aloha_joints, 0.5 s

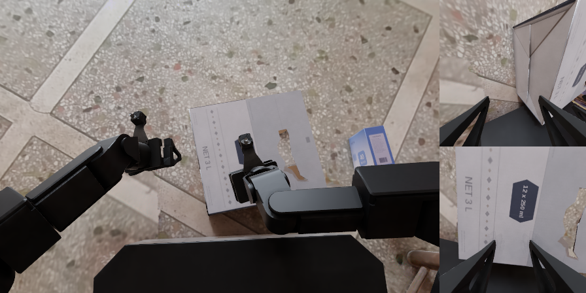R joints -44 19 96 -104 -69 -73 48, 328 -40 193, 24 6 -97, 26 -97 0, 57. L joints 35 -39 -70 82 99 26 -44, 390 169 152, 3 -46 -89, 7 -88 46, 84. Camera 226 64 950, 23 -5 -97, -5 -100 4
[0.617, -0.684, -1.215, 1.427, 1.733, 0.459, -0.776, 0.84, -0.775, 0.332, 1.676, -1.810, -1.202, -1.275, 0.837, 0.57]

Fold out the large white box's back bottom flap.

[0.619, -0.679, -1.219, 1.419, 1.739, 0.457, -0.772, 0.84, -0.761, 0.345, 1.683, -1.792, -1.194, -1.217, 0.810, 0.56]
